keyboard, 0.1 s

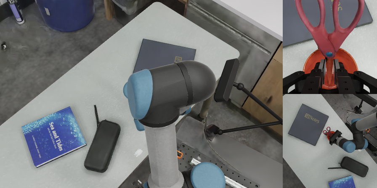R 51 1201 719, 28 84 47, 85 1 -52, 13. Camera 1304, 0 86 51, 100 0 0

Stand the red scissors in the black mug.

> f1 x12
